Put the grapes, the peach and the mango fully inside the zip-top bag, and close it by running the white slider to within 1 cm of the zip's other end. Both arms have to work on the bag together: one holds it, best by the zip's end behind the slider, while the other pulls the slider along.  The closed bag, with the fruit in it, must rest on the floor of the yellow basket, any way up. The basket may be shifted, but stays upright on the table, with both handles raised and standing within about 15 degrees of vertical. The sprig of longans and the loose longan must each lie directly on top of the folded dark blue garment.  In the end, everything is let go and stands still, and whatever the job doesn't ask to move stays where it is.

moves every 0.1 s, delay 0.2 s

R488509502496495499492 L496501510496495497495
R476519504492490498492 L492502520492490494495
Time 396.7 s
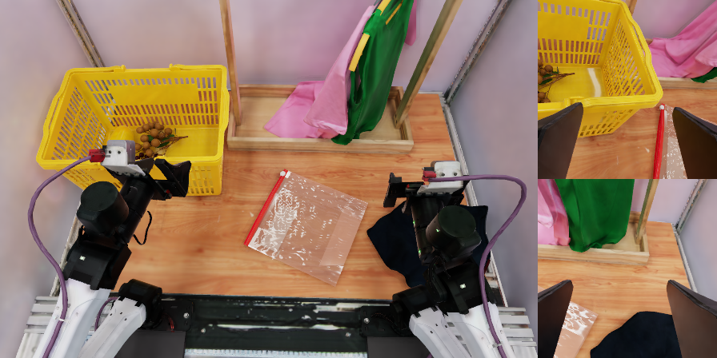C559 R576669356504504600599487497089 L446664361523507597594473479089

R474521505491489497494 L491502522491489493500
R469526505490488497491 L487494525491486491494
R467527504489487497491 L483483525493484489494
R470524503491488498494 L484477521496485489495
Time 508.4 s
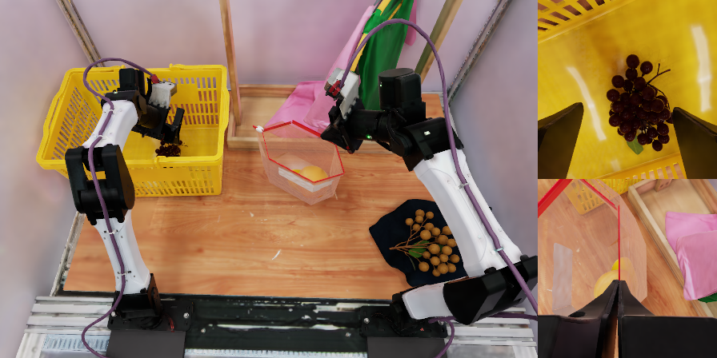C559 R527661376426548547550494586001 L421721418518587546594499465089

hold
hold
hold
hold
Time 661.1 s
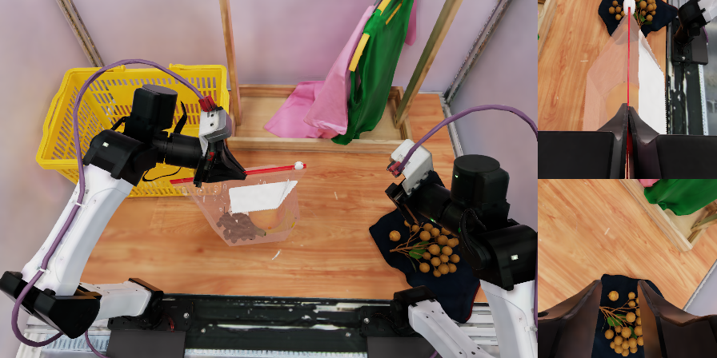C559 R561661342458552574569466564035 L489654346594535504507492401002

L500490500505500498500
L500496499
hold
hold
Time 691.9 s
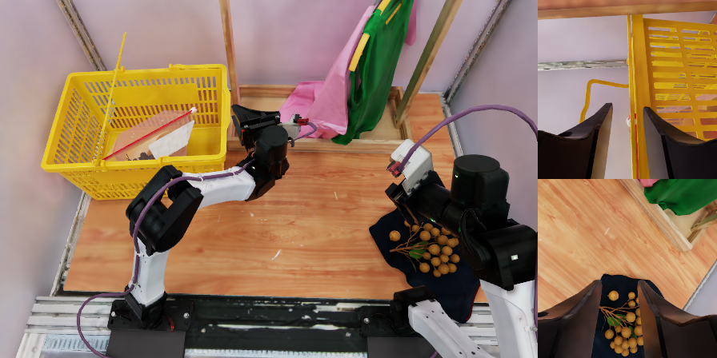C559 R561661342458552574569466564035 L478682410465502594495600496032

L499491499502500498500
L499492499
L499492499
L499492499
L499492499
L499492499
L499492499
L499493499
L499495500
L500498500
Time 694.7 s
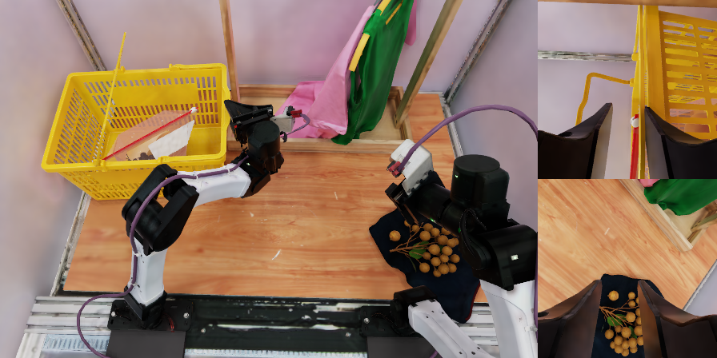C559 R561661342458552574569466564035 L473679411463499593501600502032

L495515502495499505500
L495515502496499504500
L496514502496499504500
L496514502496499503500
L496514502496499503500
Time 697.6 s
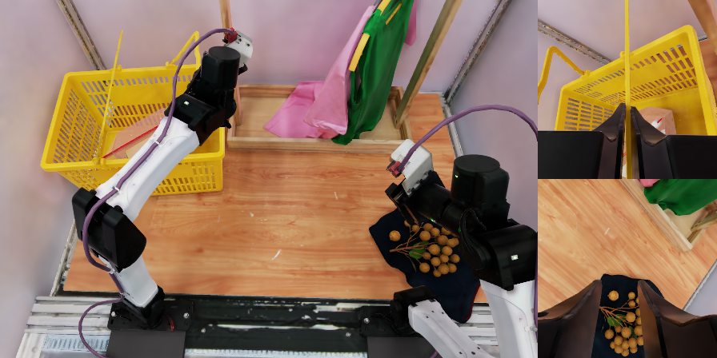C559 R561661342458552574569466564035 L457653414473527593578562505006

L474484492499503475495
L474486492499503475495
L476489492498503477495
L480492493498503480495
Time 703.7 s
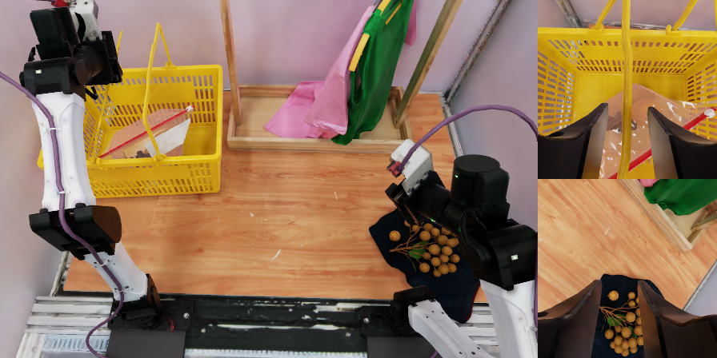C559 R561661342458552574569466564035 L410648411495552585600500507040

L498503502503502501500
L497504501503502501500
L497499500503502501500
L497496500503502501500
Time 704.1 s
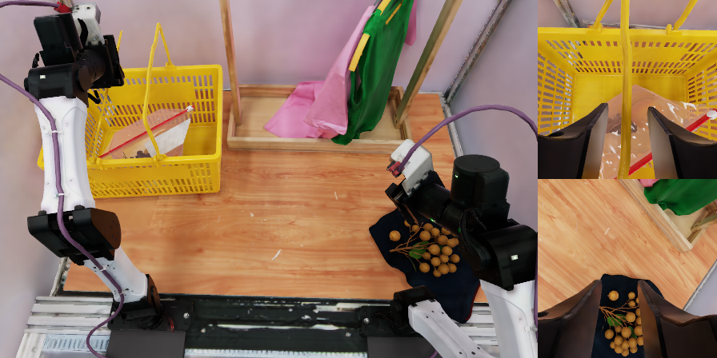C559 R561661342458552574569466564035 L410651411495552585600499506040

L497494500503501502500
L496495500
L496496499
L496496499
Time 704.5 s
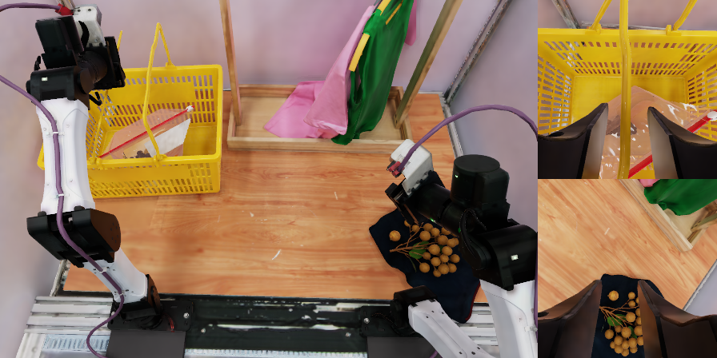C559 R561661342458552574569466564035 L410651412495551586600499506040

L497497499
L497498499
hold
hold
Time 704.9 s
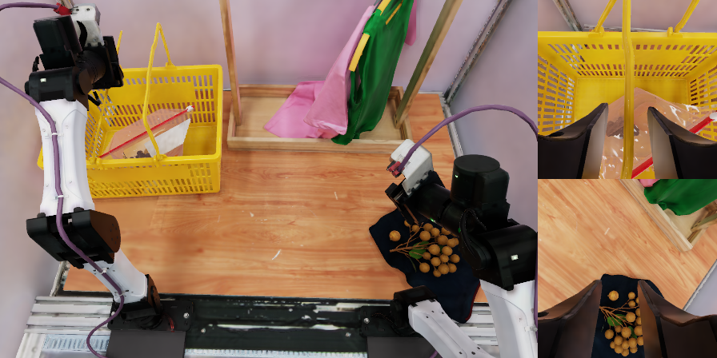C559 R561661342458552574569466564035 L409650411495549587600501506040

hold
hold
hold
L493500500
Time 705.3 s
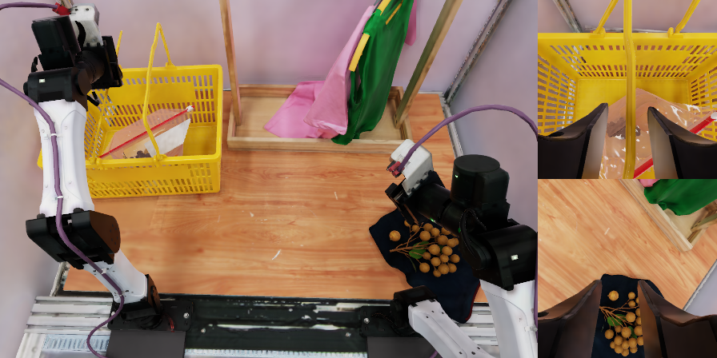C559 R561661342458552574569466564035 L409650411495549587600501505040

L485498499
L479497499
L477496500
L478495501
L478495502
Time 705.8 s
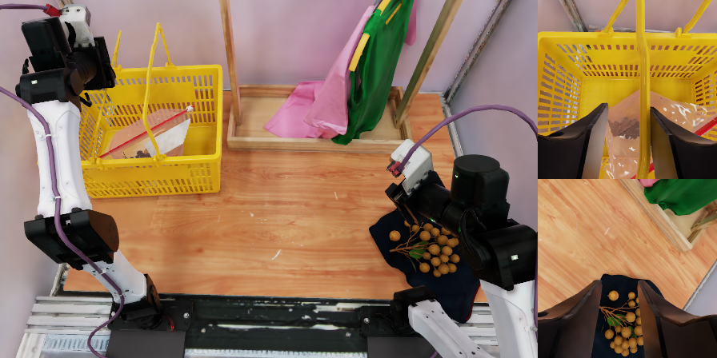C559 R561661342458552574569466564035 L405650410494548587600501506040

L478498503497502499500
L478500503497502499500
L480502503497502499500
L483504502497502499500
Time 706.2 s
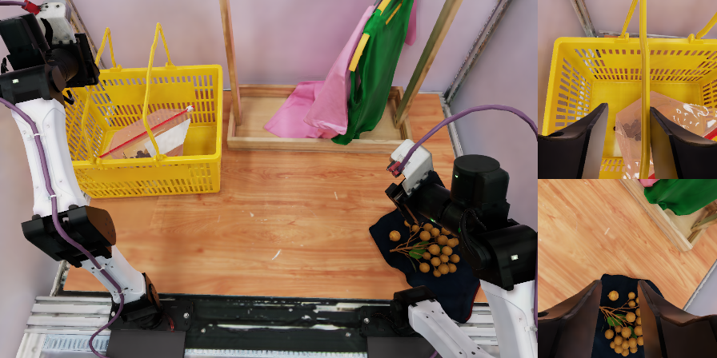C559 R561661342458552574569466564035 L396646410494547588600501507040

L487505502497502499500
L492505503497502499500
L494506503497502499500
L493505503497501499500
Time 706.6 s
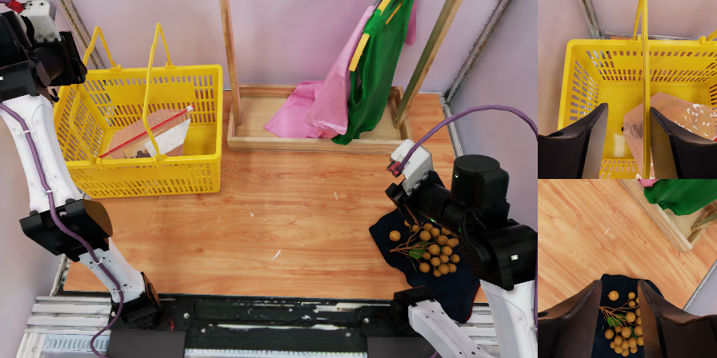C559 R561661342458552574569466564035 L391645410494547588600501506040

L491505503497501499500
L489505503497500499500
L490506503497500499500
L493506503497501499500
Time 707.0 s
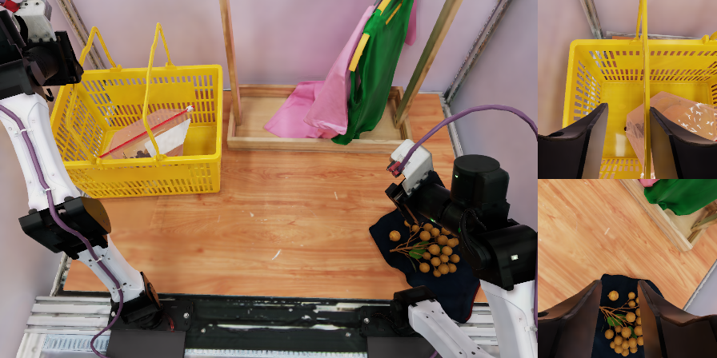C559 R561661342458552574569466564035 L389645410495547588600501505040

L497506503
L498506503
L499506503
L499506503
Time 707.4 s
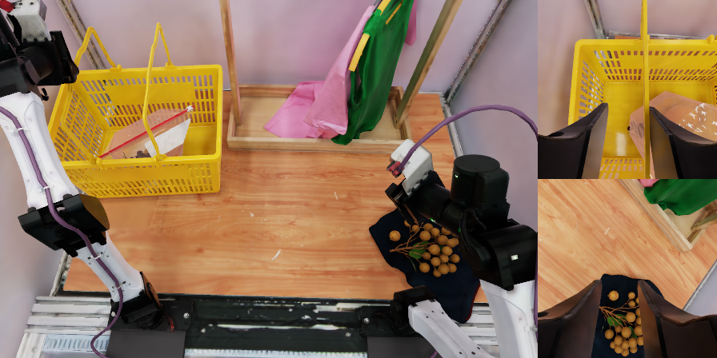C559 R561661342458552574569466564035 L387645410495547588600501505040

L499506503
L499506503
L500505501
hold
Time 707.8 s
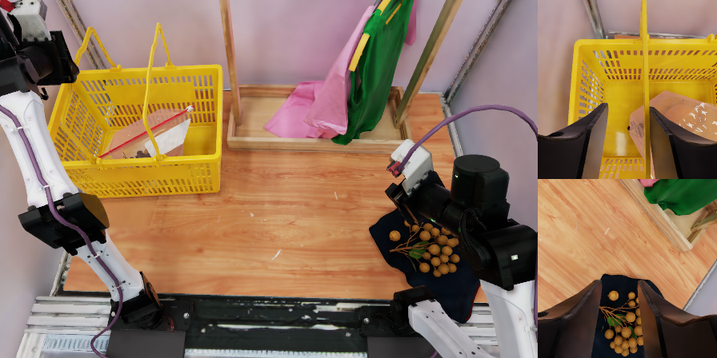C559 R561661342458552574569466564035 L387646410496548587600501505040

hold
L500497499
L500497500
L500497500
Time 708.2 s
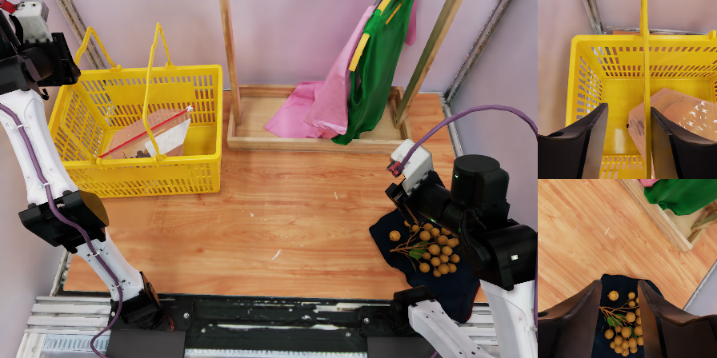C559 R561661342458552574569466564035 L387647410496550587600500505040

hold
hold
hold
hold
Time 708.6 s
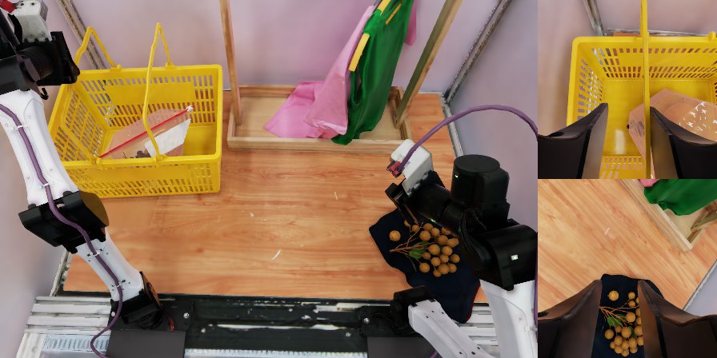C559 R561661342458552574569466564035 L387647410496549587600500505040

L504495500
L507488500
L509479498503500500500
L510475495504500501500
L510479482503499500500
L510479472504499499500
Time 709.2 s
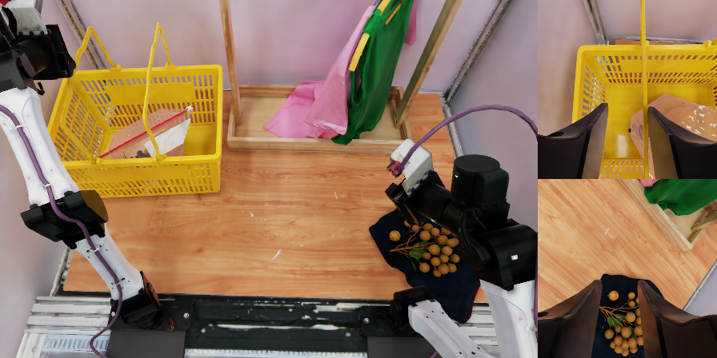C559 R561661342458552574569466564035 L387640410495546589600502505040

L509485461503499498500
L511484452503500498500
L508480453505500499500
L506484468505500500500
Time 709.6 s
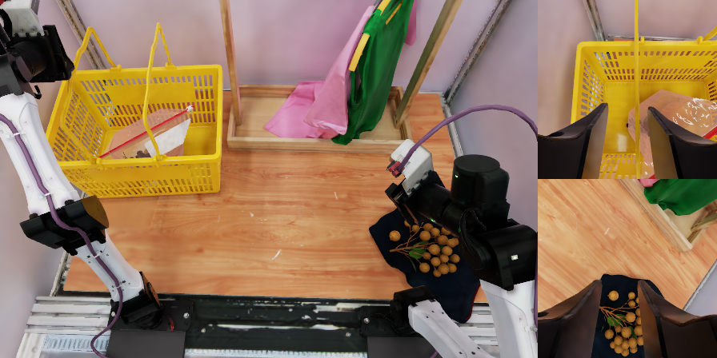C559 R561661342458552574569466564035 L389637401495545589600501505040

L506494477503501499500
L504501483
L502503484
L503500484
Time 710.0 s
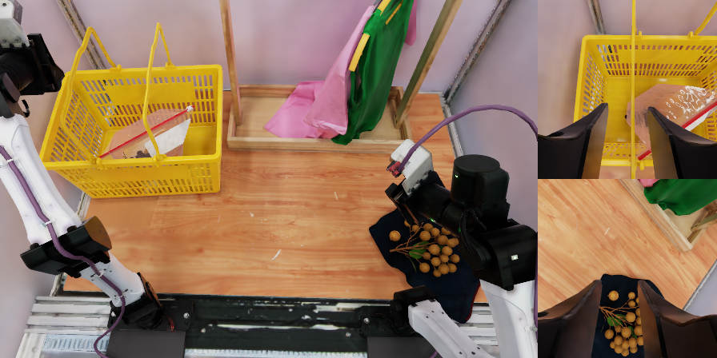C559 R561661342458552574569466564035 L390631392495541591600500506040

L505498484502501500500
L506499484
L505500486
L504499488
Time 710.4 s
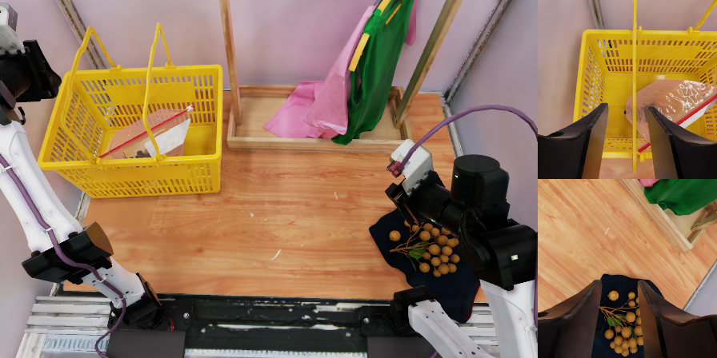C559 R561661342458552574569466564035 L390631388495541591600499506040

L504501489
L503502491
L503503493
L503504495
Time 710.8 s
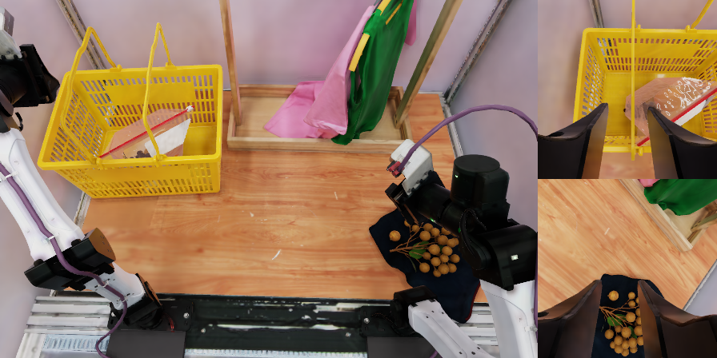C559 R561661342458552574569466564035 L390630385495539592600499506040

L503505496
L503505496
L502503496
L501501498
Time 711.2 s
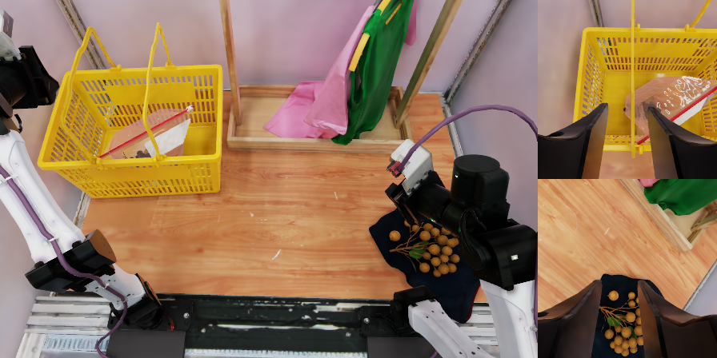C559 R561661342458552574569466564035 L391630384495539592600499505040

L501500499
hold
hold
hold
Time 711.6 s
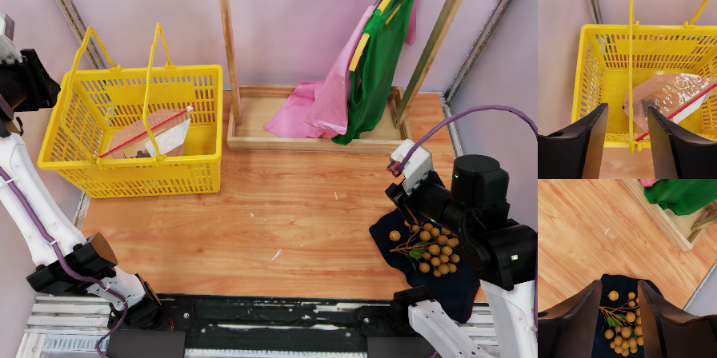C559 R561661342458552574569466564035 L391631383495540592600499505040

hold
hold
hold
hold
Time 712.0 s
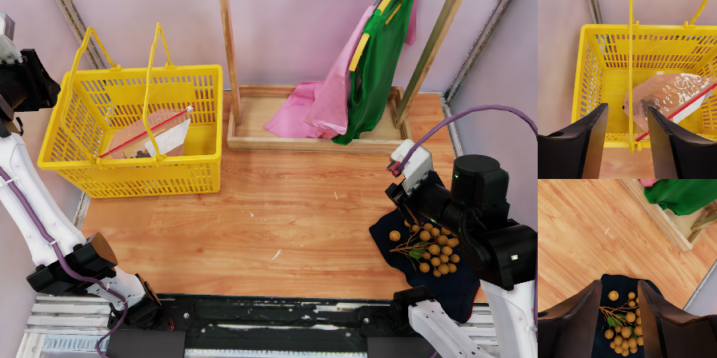C559 R561661342458552574569466564035 L391631383495540592600499505040

hold
hold
hold
hold
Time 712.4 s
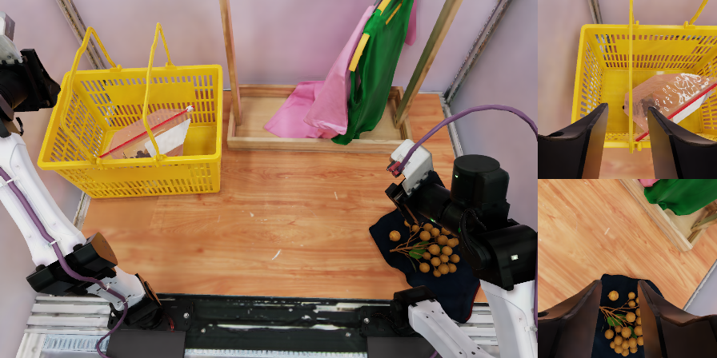C559 R561661342458552574569466564035 L391631383495540592600499505040

hold
hold
hold
hold
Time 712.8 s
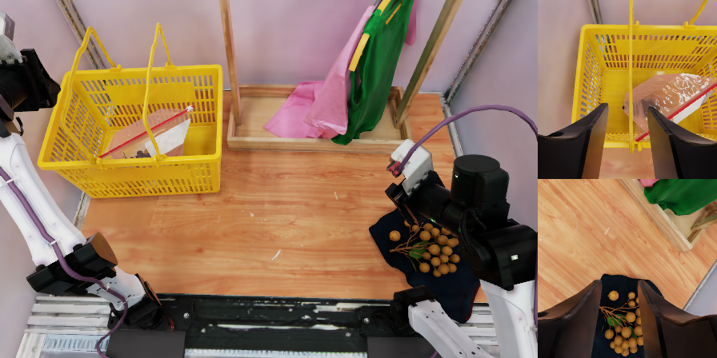C559 R561661342458552574569466564035 L391631383495540592600499505040

done
